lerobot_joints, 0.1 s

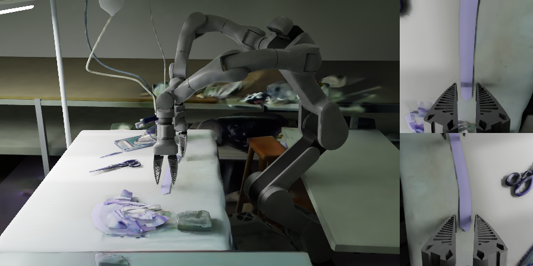R joints 70 -43 -154 -114 95 -33 1, 435 -201 26, 10 16 -98, 83 -55 0, 57. L joints -45 2 128 -67 -32 37 -59, 562 60 27, 8 20 -98, -93 37 -1, 58. Camera 991 1617 826, -33 -88 -34, -94 35 0
{"right_j1.pos": 70.0, "right_j2.pos": -42.7, "right_j3.pos": -153.7, "right_j4.pos": -113.8, "right_j5.pos": 95.4, "right_j6.pos": -32.7, "right_j7.pos": 0.9, "right_grip.pos": 48, "left_j1.pos": -45.3, "left_j2.pos": 1.7, "left_j3.pos": 128.4, "left_j4.pos": -66.8, "left_j5.pos": -31.6, "left_j6.pos": 36.6, "left_j7.pos": -58.7, "left_grip.pos": 48}

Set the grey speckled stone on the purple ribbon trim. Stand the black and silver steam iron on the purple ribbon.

{"right_j1.pos": 70.0, "right_j2.pos": -42.7, "right_j3.pos": -153.7, "right_j4.pos": -113.8, "right_j5.pos": 95.4, "right_j6.pos": -32.7, "right_j7.pos": 0.9, "right_grip.pos": 50, "left_j1.pos": -45.3, "left_j2.pos": 1.7, "left_j3.pos": 128.4, "left_j4.pos": -66.8, "left_j5.pos": -31.6, "left_j6.pos": 36.6, "left_j7.pos": -58.7, "left_grip.pos": 50}
